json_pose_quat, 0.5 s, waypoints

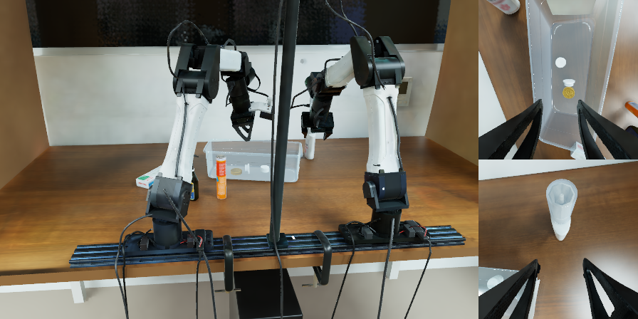R 482 -211 107, 52 -6 -85, -13 -99 -1, 61. L 422 25 146, 15 -24 -96, -96 19 -20, 46. Camera -704 150 511, 92 -8 -37, -8 -100 0
{"right": {"position": [0.482, -0.211, 0.107], "rotation": [0.015, 0.960, -0.064, 0.272], "gripper": 0.061}, "left": {"position": [0.422, 0.025, 0.146], "rotation": [0.015, 0.619, -0.773, 0.141], "gripper": 0.046}}

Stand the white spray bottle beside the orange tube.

{"right": {"position": [0.545, -0.220, 0.085], "rotation": [0.011, 0.943, -0.037, 0.330], "gripper": 0.062}, "left": {"position": [0.422, 0.025, 0.145]}}
